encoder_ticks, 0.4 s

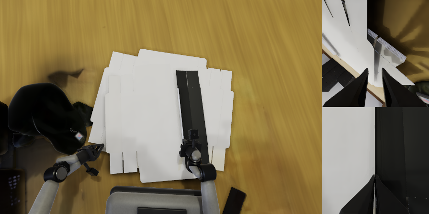R joints 19 10 -8 -111 17 58 1, 430 -107 54, 50 27 -82, 11 -96 -25, 2. L joints 7 59 -11 -91 -101 -36 14, 388 320 70, 47 -45 -76, -11 82 -56, 27. Camera 417 14 970, 20 1 -98, 4 -100 0
2262,2167,1953,780,2237,2704,2056,2,2131,2724,1924,1016,896,1639,2203,27

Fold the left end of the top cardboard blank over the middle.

2260,2166,1953,784,2232,2703,2056,0,2123,2732,1909,1007,894,1642,2206,27
